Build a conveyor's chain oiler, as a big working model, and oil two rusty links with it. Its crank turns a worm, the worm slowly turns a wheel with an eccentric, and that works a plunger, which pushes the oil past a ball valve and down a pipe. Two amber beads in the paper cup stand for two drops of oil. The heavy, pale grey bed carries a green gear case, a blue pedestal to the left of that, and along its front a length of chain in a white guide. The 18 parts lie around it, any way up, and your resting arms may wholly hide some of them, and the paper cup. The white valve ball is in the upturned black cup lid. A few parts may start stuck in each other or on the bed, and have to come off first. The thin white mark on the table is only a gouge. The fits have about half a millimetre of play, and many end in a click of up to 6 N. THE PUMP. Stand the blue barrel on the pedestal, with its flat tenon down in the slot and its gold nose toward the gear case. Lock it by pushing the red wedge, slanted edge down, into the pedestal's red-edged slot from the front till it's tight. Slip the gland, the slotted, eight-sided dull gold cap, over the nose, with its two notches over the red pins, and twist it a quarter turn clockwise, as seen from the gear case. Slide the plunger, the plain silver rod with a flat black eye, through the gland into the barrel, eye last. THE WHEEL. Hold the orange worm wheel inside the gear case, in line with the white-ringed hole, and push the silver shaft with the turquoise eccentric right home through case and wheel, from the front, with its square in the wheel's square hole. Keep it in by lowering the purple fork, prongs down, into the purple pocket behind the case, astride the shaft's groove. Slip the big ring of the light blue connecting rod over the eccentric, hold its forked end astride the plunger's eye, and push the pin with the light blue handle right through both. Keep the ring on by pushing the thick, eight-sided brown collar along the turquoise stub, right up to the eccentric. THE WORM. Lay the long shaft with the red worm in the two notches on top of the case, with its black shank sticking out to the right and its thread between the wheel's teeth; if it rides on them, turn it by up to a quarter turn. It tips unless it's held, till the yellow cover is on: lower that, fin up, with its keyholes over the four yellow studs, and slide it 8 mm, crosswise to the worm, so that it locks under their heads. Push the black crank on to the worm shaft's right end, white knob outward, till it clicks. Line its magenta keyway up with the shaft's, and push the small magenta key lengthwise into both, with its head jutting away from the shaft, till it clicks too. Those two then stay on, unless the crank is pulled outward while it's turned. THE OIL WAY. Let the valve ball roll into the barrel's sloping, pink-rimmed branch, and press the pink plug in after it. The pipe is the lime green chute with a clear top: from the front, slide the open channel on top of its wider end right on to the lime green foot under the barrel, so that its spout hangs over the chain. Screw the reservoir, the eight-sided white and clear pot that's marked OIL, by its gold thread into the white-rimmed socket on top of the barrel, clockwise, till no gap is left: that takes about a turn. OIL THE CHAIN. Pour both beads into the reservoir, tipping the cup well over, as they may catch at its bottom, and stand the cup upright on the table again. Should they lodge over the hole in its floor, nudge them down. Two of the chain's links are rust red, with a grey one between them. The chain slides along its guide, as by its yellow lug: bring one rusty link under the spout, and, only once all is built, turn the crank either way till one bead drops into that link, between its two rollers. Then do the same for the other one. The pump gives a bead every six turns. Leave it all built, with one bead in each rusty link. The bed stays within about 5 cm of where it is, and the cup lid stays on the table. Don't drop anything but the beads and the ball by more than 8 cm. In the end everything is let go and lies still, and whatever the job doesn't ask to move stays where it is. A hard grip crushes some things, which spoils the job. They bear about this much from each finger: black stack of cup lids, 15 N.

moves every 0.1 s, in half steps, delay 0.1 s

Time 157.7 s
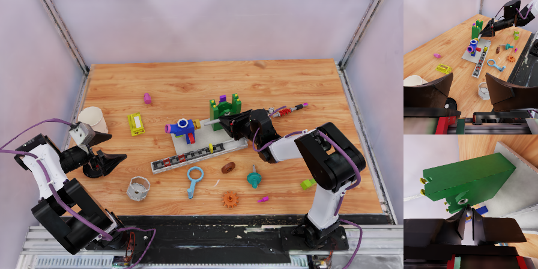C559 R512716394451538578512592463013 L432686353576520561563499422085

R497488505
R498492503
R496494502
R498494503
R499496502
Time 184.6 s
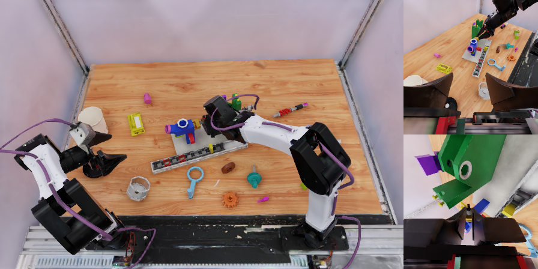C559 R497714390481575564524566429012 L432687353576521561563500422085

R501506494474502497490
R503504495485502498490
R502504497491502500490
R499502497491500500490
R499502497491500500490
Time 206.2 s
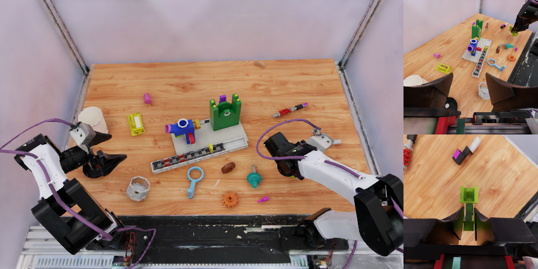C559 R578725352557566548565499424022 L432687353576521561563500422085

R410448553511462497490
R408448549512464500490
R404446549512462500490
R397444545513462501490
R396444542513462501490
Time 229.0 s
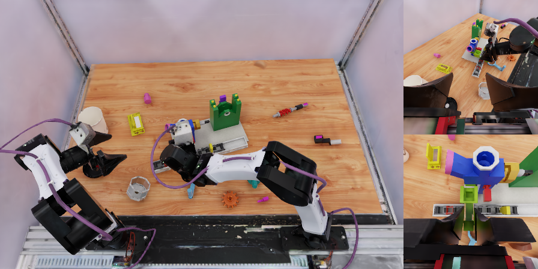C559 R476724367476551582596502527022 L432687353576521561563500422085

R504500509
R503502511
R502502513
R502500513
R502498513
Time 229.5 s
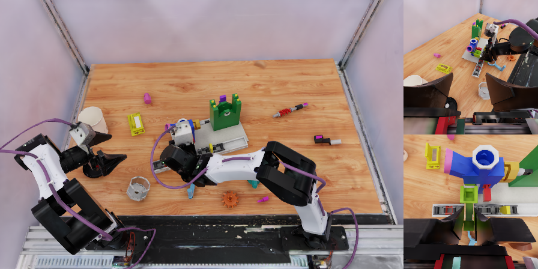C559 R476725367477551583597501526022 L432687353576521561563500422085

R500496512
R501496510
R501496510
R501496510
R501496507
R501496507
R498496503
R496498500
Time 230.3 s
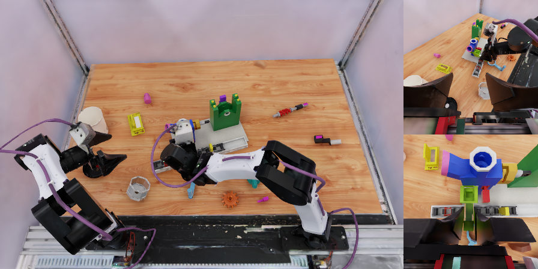C559 R477725368478551583597501525022 L432687353576521561563500422085

R495498497
R497498498
hold
hold
hold
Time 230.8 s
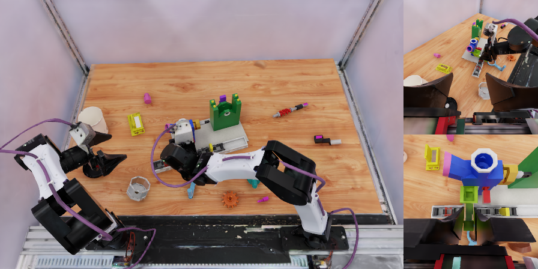C559 R476724368477551583596501526022 L432687353576521561563500422085

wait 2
R498496499
R498494499
R497492498
R497492498
R495492502
R496492507
R494490510
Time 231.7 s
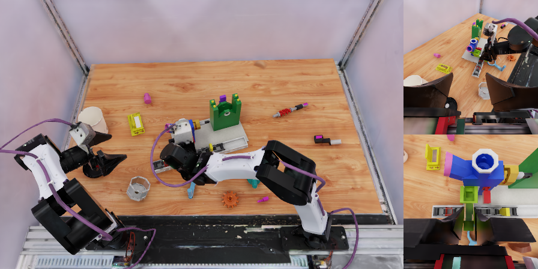C559 R476724368477552582596501527022 L432687353576521561563500422085

R490490513
R490490517
R489490519
R489490519
R487490518503502506490
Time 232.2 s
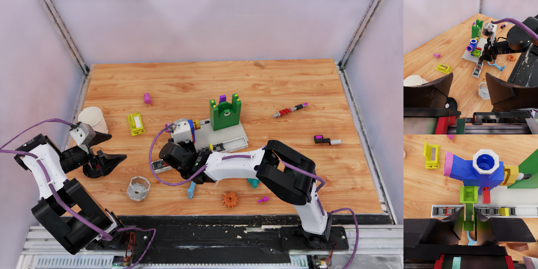C559 R476724368478553582596499527022 L432687353576521561563500422085

R487488518503502506490
R486488517503502506490
R488488514503502506490
R491490504503500506490
R492490498
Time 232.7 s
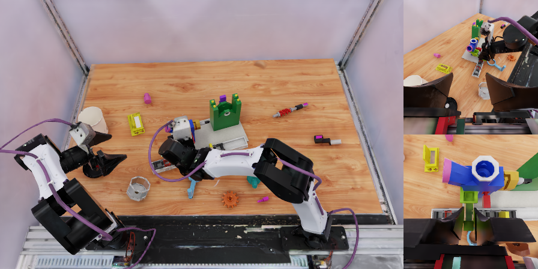C559 R476724371478553582597500526022 L432687353576521561563500422085

R494490499
R494490499
R496490502
R496490502
R496490502
R496490502
R497492501
R496492502
R497492501
R497492501
R498492499
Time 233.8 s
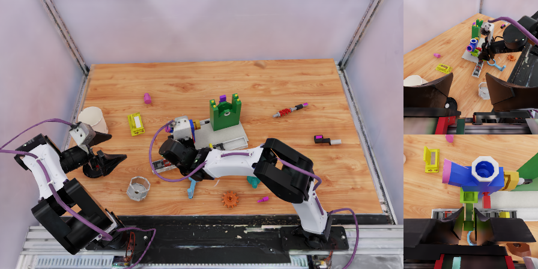C559 R475724371477552582597501526022 L432687353576521561563500422085

R498492499
R498492508
R496492516502502501490
R494492527
R493490533
R490482542506506506490
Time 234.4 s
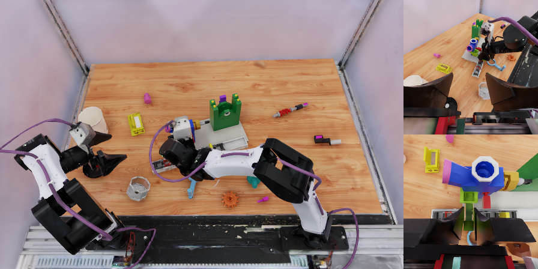C559 R475724371477552582597501526022 L432687353576521561563500422085

R488476553508508507490
R490466559511512509490
R492456562514516512490
R497460551512514511490
R496462548512514511490
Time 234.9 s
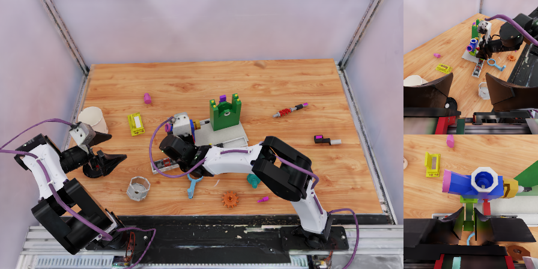C559 R475724374476551583596502526022 L432687353576521561563500422085

R496468539508512509490
R495474534508510507490
R493478528506508506490
R493482524504506505490
R492486518502506504490
R491488516503504502490
R491492511502502501490
R491494508
R491494508
R492494509
R493494512
R495494513
R495494513
R493494512
R491494511
R492494509
R492494507
R493494505
R493494505
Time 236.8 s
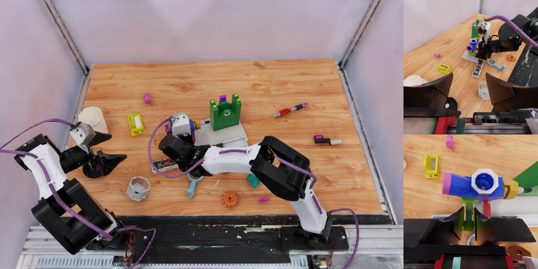C559 R474724375478550584597501525022 L432687353576521561563500422085

R495494502
R496494500
R496494500
R496494500
R496494500
R496494500
R496494500
R496494500
R496494500
R496494500
R497496501
R500496500500500500490
R500498500500500500514
R498498499500500500513
R500496500500500500512
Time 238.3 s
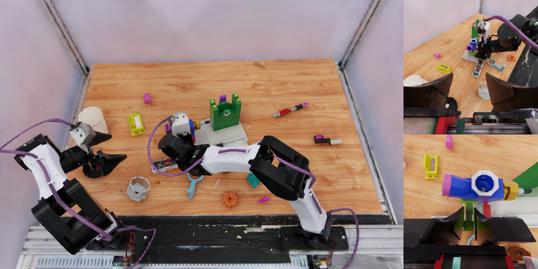C559 R473722376477549584597502525028 L432687353576521561563500422085

R514520492495500493500
R517524491495500493500
R517524491495500493500
R517524491495500493500
R519510488495500493500
R519498483495500493500
R521468475495500493500
R525438468495500493500
R524448470496500491500
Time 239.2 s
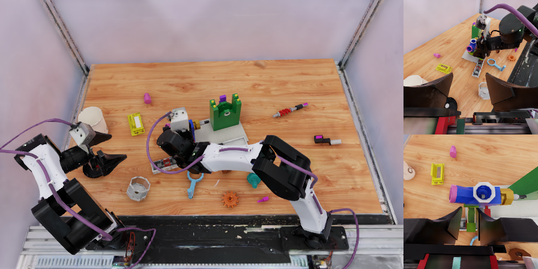C559 R472717377476547585597505525035 L432687353576521561563500422085

R526484471493500484500
R530538471489500475500
R537576471485502466500
R539580472483502465500
R536578472485502466500
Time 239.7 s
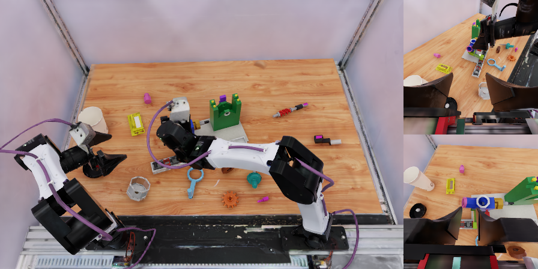C559 R470703377471541587596513525035 L432687353576521561563500422085

R535574474485502469500
R533566482488502473500
R532558488489502475500
R530546492491502479500
R525530493494502485500
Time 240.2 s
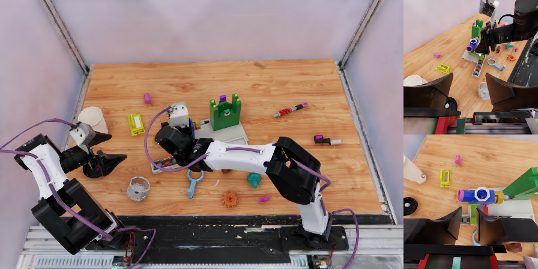C559 R472709374475547585597506525035 L432687353576521561563500422085

R516518495498502492500
R510510499
R504502500
hold
R497496501
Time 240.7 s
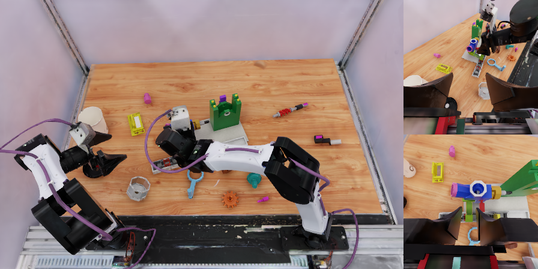C559 R475713373479550584597501524035 L432687353576521561563500422085

R497496501
R497496501
R497496501
R497496501
R497496501
R496496502
R497496501
R508488474498496496500
R516480447493492492500
R526472425491490488500
R538470416485482482500
R549474417480478475500
R562494427474474469540
R564516431467470461540
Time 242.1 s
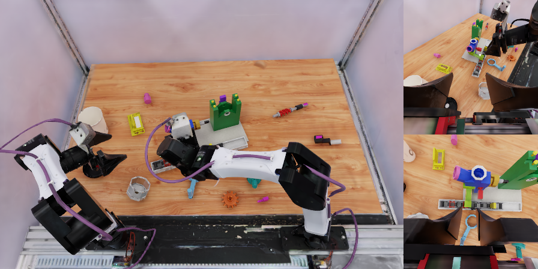C559 R479710362478556580595495531039 L432687353576521561563500422085

R569532431465466457540
R568532433462462458514
R571530432459462459509
R571524435459462463500
R571520435458462465500
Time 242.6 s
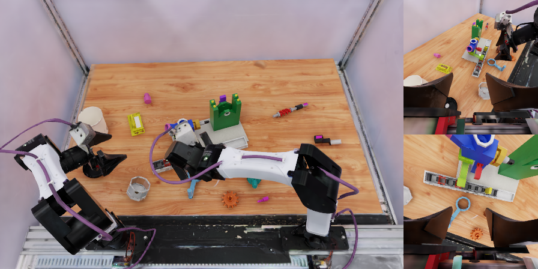C559 R489715352480574564586482547085 L432687353576521561563500422085

R575520437455462466500
R578518436454462467500
R578516431451462468500
R580514428449462471500
R578512422449464473500
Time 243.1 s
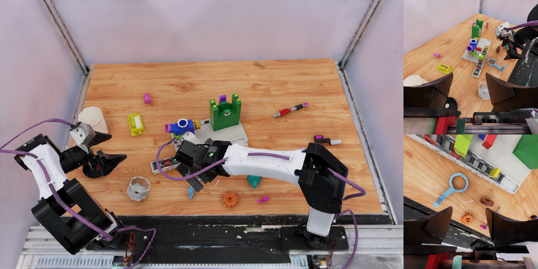C559 R500720342486589542572480566085 L432687353576521561563500422085

R578512422448466475500
R573510424450468479500
R560506435456472484500
R550510443463478488500
R540510454469482494500
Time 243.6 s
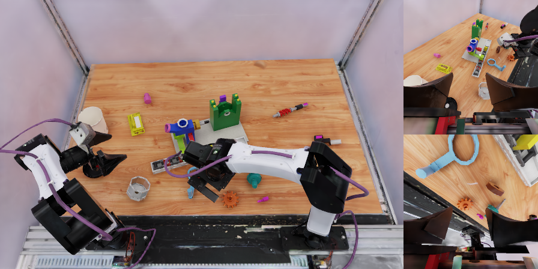C559 R510724333493598518559489580085 L432687353576521561563500422085

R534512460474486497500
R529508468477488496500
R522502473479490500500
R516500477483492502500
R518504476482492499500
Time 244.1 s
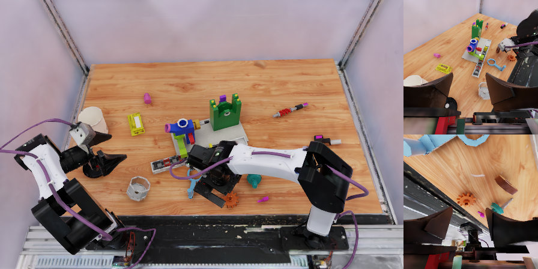C559 R515727328496600509554494584085 L432687353576521561563500422085

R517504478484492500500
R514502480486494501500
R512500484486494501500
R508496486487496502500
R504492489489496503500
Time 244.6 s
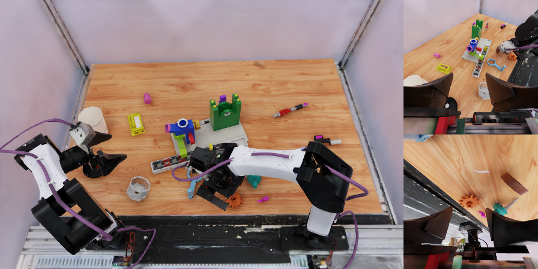C559 R517730326498600505553497585085 L432687353576521561563500422085

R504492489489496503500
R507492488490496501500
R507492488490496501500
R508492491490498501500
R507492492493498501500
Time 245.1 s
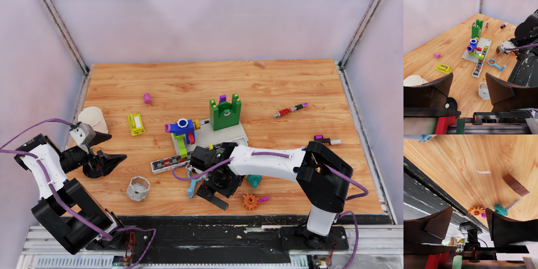C559 R516730326496600503552500586085 L432687353576521561563500422085

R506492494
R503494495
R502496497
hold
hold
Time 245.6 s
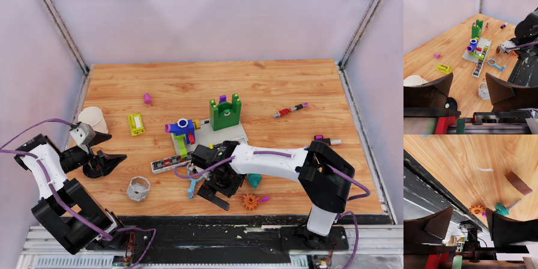C559 R517729325496600500551502586085 L432687353576521561563500422085

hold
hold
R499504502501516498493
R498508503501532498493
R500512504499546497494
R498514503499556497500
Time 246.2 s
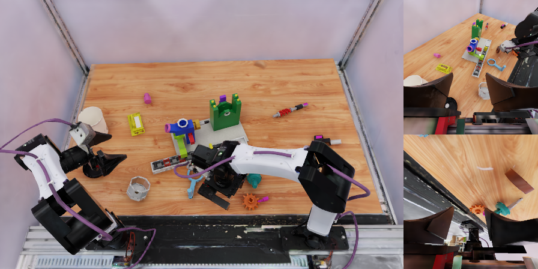C559 R517729325496600500556502583079 L432687353576521561563500422085

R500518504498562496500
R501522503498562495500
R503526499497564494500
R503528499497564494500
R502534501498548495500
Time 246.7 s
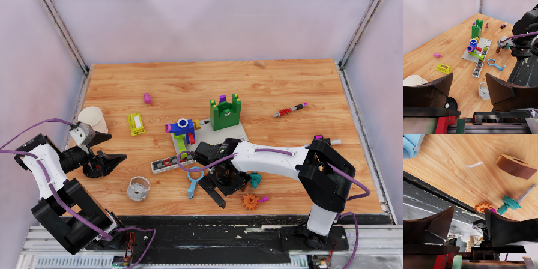C559 R517729325497600500579503562079 L432687353576521561563500422085

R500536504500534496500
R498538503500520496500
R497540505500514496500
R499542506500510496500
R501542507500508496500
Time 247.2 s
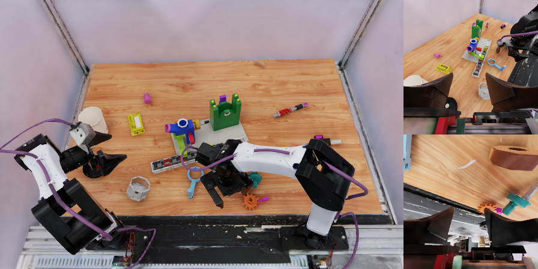C559 R517732324498600499587502550079 L432687353576521561563500422085

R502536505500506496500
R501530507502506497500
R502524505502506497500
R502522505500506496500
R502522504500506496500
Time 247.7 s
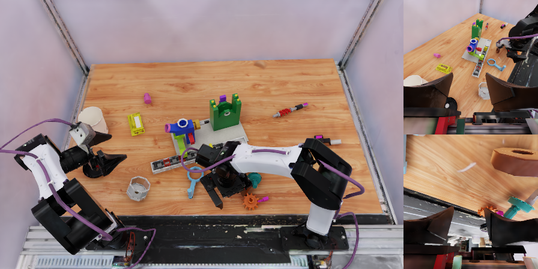C559 R517734324497600499587503549079 L432687353576521561563500422085

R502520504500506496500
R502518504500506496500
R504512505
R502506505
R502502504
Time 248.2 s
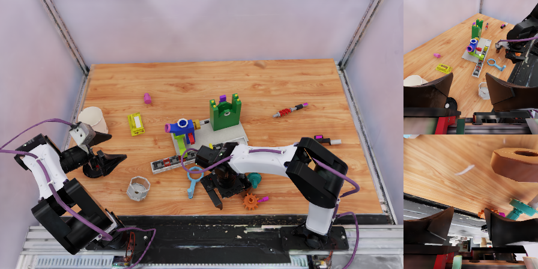C559 R517737325499600499588501547079 L432687353576521561563500422085

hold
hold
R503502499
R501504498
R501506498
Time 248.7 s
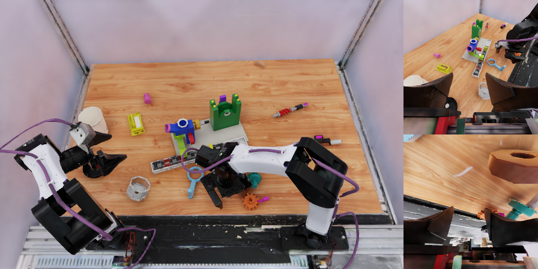C559 R517737325499600500589501547079 L432687353576521561563500422085

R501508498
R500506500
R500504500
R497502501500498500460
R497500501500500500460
